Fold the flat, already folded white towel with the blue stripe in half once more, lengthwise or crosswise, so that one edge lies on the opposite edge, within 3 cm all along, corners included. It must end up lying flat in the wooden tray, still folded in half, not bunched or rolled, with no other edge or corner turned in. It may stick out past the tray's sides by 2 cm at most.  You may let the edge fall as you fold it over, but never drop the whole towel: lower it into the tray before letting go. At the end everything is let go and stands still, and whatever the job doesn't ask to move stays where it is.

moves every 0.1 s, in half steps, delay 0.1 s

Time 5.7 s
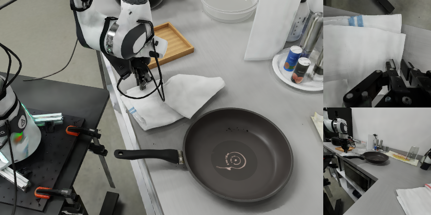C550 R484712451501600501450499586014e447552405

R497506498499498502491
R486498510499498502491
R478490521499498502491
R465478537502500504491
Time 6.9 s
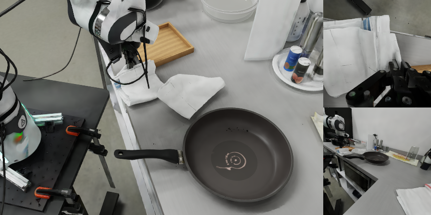C550 R472702470490598518453480586009e446549399

R485368522537496520491
R503376507537496520491
R503418492524496514491
R496454492516494508491
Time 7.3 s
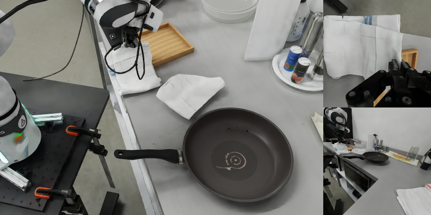C550 R472684476482592536457460581009e444546381

R483482496510494507491
R477492499504494505491
R478494497502494504491
R483494493
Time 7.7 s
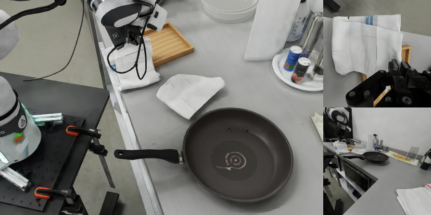C550 R473680476479589540457454578009e444547375

R488496489
R496498488
R501500488
R503502492
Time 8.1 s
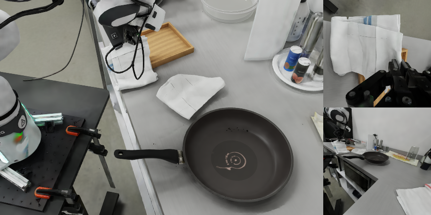C550 R471680476477588541457453577009e444546374

R503502495
R502502497
hold
hold
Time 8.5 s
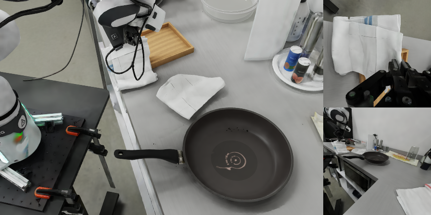C550 R471680475477588541456453577009e443546374

hold
hold
hold
R498500503
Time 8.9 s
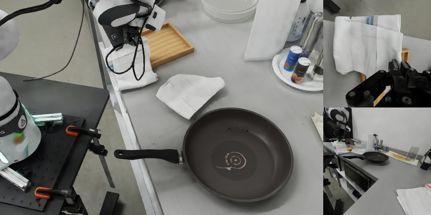C550 R471680475477589540456454577009e443546374

R498500503
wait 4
R524494521508502506491
R544488542518502510491
R565482561524502514491
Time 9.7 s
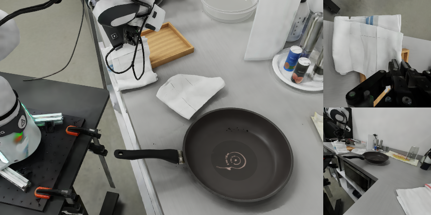C550 R471680475477589540456454577009e443546375

R556486560526500515491
R558492568529500517491
R559496574533500520491
R565498585534498521491
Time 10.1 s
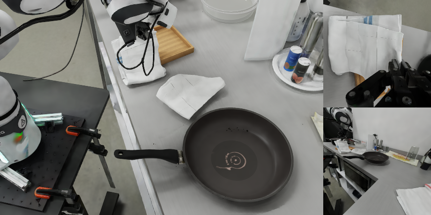C550 R480677482475584548459446573009e450551372

R553500572528498519491
R551506578530498520491
R549510584533498520491
R553514594534498521491
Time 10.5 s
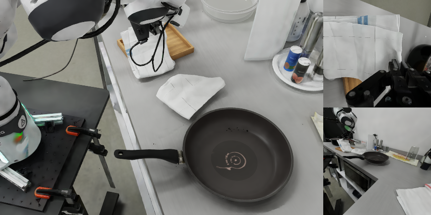C550 R487675492470576557463435566009e459561371

R542516574526498518491
R526530576528498519491
R511542580531500521491
R502552590534500521491
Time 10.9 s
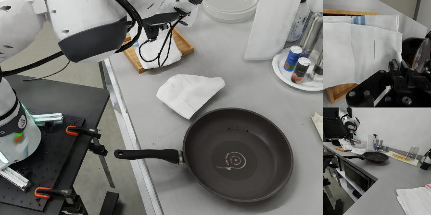C550 R491675503464566566467425558009e468573371

R502548572529500517491
R496558570528502516491
R492566569526502515491
R488572571524504514491
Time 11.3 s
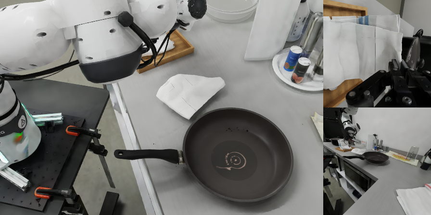C550 R489679513458555572473416548009e474587373

R482582573523504513491
R479590573521504512491
R494570544514504507491
R509546516508506503491
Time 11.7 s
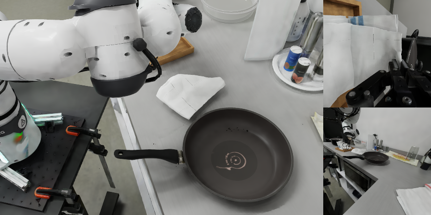C550 R485687522455546577477411540009e478600377

R532520474498506496491
R548504440490504493491
R545500429487502491491
R545510412481500489491
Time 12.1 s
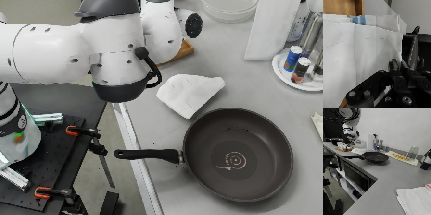C550 R488689522457545578478411539009e478603377

R536524401476498489491
R528534401474498492491
R526548401472498491491
R521556408474500492491
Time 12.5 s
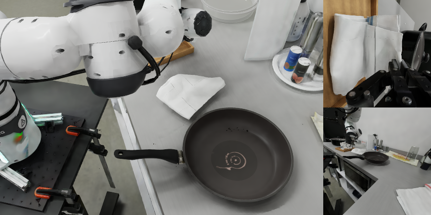C550 R496688512460552575473415545009e477596374

R517560415474500492491
R509554429477498494491
R504550440481498497491
R501548448482498498491
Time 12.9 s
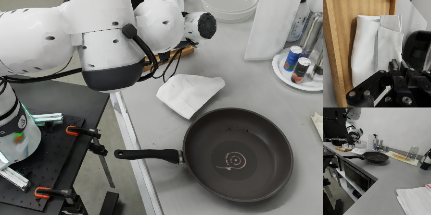C550 R500693504463560571469420551009e475591373

R498548453484500499491
R496548459484500499491
R494546462486500500491
R495544465486498500491
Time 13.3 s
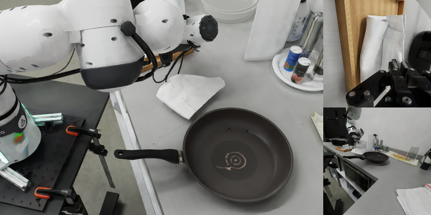C550 R502696500464562569468422554009e475590373

R496544466485498497491
R496544466485498497491
R496540471487500498491
R494536474488500499491
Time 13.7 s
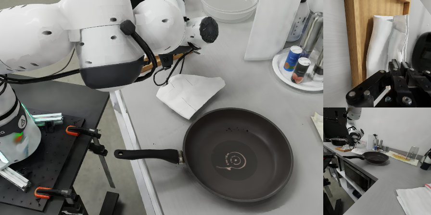C550 R503698498464564568467423555009e475590373

R493534478488500499491
R493532478490500500491
R492532480490500500491
R492532480490500500491
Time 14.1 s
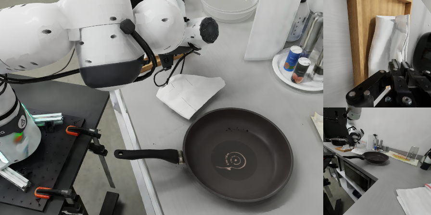C550 R503699497465565567467424556009e475590373

R492528483490500500491
R492518490494500501491
R495506497
hold
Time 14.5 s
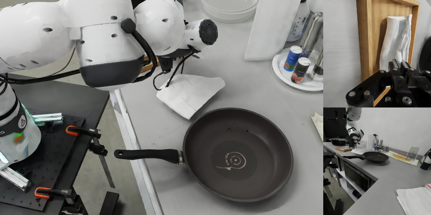C550 R502703495464567565467426559009e475590374

hold
hold
hold
R500500500500500500526
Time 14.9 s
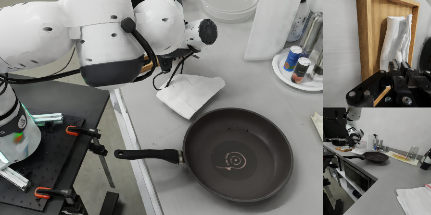C550 R502703495464568564467426559009e475590374

R500500500500500500526
R500500500500500500525
R502500501500500500516
R503500499500500500508
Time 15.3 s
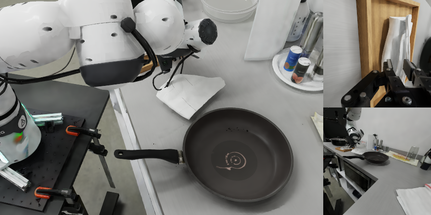C550 R502703495464568564467426559031e475590374

hold
hold
hold
hold
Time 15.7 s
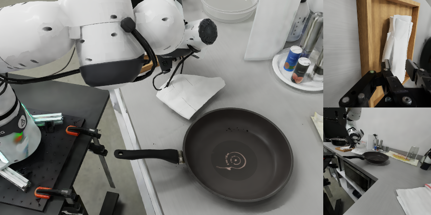C550 R502703495464568564467426559035e475589374

hold
hold
hold
R510488485
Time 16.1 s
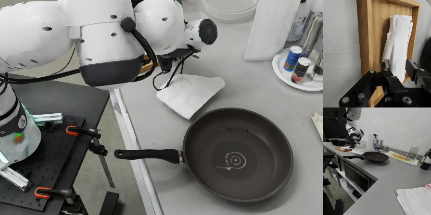C550 R502703495464568564467426559035e475589374

R520476467498500499500
R528452451495500497500
R530432438493500496500
R524404436489498495500
R514384440485498494500
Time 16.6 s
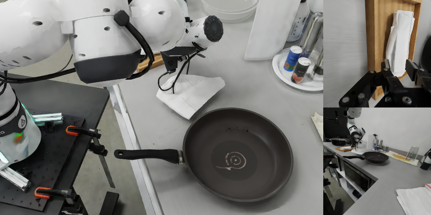C550 R508698489467570563466429562035e473584372

R503372449483498493500
R495366458480498494500
R487404469483498496500
R481442478491498499500
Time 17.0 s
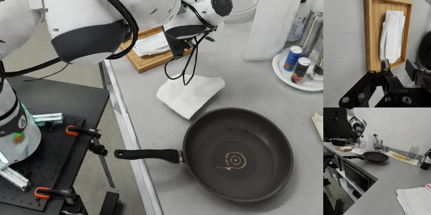C550 R512681484471577557462436567035e466570370

R478476485
R480492491
R483496496504500508500
R488494497506500506500
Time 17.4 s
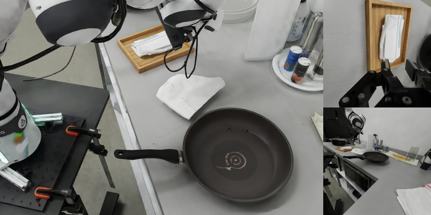C550 R511676481472580552460440570035e462564372

R491492499507500504500
R493490503505498503500
R495492504
R498496506
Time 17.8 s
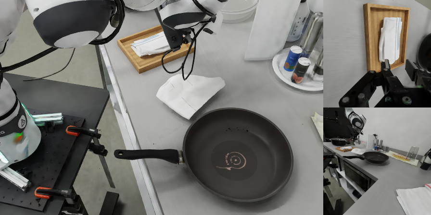C550 R510676480470579554463439570035e461563371

R501498506
R501500506
R502502504
R502502504
